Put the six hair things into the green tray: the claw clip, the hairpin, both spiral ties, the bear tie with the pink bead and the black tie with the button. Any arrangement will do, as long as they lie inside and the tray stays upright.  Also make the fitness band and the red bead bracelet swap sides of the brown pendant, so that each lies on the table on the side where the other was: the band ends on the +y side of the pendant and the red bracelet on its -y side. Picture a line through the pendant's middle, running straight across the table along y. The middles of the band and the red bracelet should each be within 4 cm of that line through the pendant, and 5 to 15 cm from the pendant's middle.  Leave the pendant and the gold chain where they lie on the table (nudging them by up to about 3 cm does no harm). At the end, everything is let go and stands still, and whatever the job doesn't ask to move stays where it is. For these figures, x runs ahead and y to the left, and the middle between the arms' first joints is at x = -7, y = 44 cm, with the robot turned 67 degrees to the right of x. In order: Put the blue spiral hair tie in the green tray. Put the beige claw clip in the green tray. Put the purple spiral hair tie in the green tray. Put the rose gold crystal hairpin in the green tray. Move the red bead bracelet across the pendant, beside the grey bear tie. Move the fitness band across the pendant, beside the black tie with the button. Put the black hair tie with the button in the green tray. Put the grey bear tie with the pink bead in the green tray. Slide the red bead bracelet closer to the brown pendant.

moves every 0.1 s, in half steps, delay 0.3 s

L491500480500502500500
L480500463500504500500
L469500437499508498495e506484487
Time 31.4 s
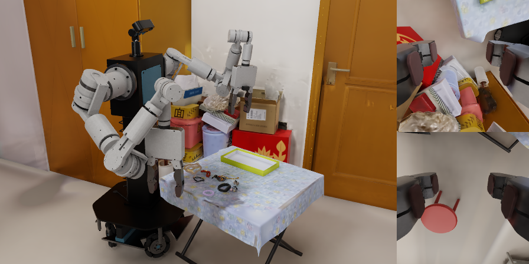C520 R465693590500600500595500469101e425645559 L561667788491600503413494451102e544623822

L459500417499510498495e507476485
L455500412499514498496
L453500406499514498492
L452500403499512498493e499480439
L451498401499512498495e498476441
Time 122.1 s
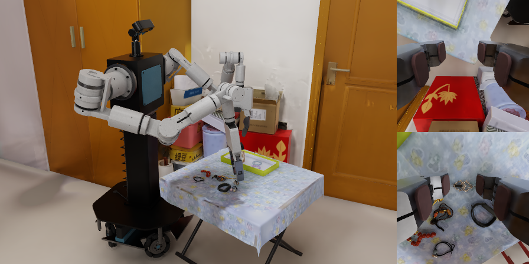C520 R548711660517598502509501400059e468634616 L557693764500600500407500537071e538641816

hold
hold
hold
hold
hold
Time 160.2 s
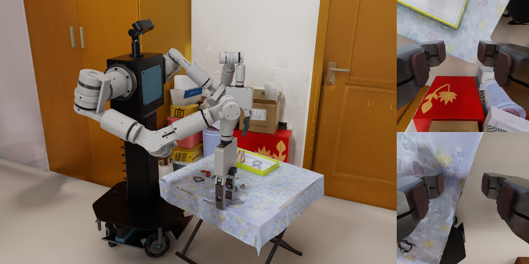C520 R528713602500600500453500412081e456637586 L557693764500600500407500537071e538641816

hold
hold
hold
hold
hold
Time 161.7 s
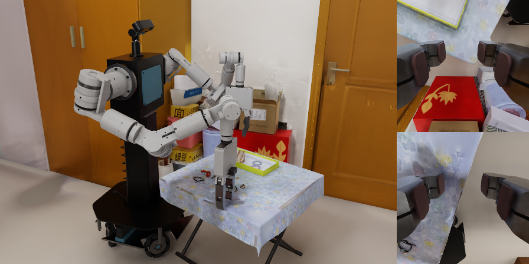C520 R528713602500600500453500412079e456637586 L557693764500600500407500537071e538641816

hold
hold
hold
hold
hold
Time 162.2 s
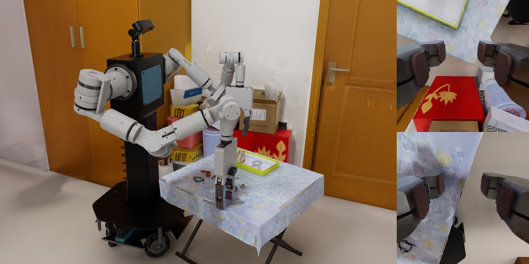C520 R528713602500600500453500412079e456637586 L557693764500600500407500537071e538641816

hold
hold
hold
hold
hold
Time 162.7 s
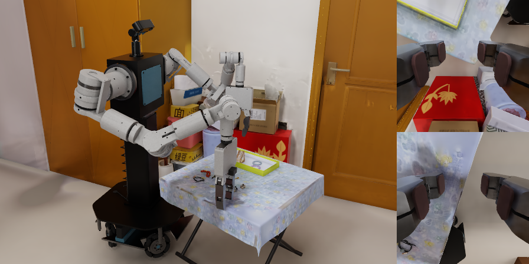C520 R528713602500600500453500412080e456637586 L557693764500600500407500537071e538641816

hold
hold
hold
hold
hold
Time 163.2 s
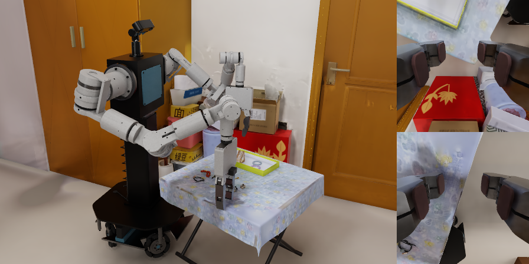C520 R528713602500600500453500412081e456637586 L557693764500600500407500537071e538641816

hold
hold
hold
hold
hold
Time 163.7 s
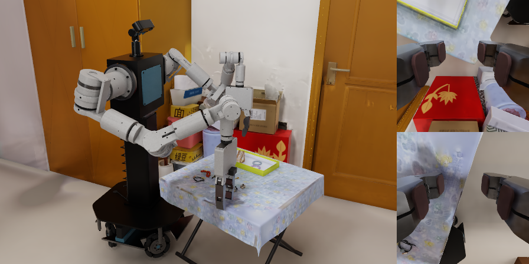C520 R528713602500600500453500412082e456637586 L557693764500600500407500537071e538641816

hold
hold
hold
hold
hold
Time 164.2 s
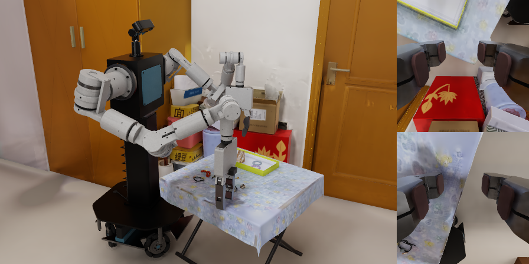C520 R528713602500600500453500412082e456637586 L557693764500600500407500537071e538641816

hold
hold
R501486504
R505470507
R520464531499494496500
